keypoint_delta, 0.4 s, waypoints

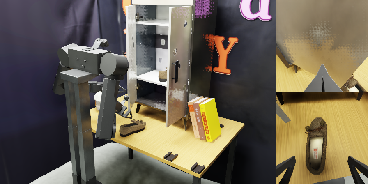R -82 787 1687, 51 73 46, 68 -2 -73, 99. L -102 677 1889, 94 26 22, 23 -2 -97, 0. Camera 952, 0 34 94, 100 0 0

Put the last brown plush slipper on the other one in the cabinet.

R481514499489507499493512490 L502497509500499503500498503
